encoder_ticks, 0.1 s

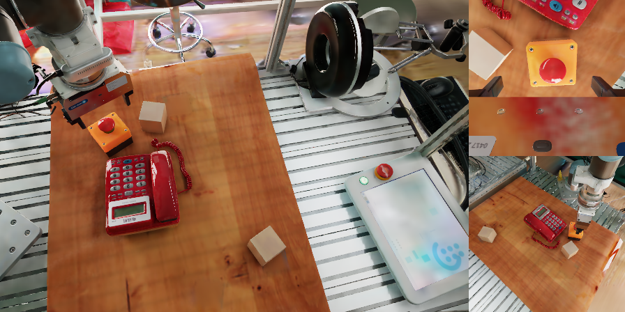R joints 16 -103 114 -101 -90 81, 340 212 132, 0 0 -100, -91 -42 0, 106. Camera 479 -278 817, 17 42 -89, 97 -23 8
2225,876,3350,900,1029,2975,106

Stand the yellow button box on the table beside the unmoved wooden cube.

2226,864,3392,870,1029,2947,107
